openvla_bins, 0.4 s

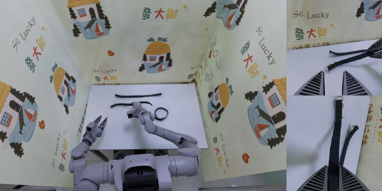R -82 75 1346, -30 -22 93, -28 -91 -30, 20. L -298 169 1205, 24 -53 82, 97 21 -14, 38. Camera 1272, -1 -51 -86

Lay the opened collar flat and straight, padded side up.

133 127 134 76 137 124 34 128 128 128 128 128 128 85
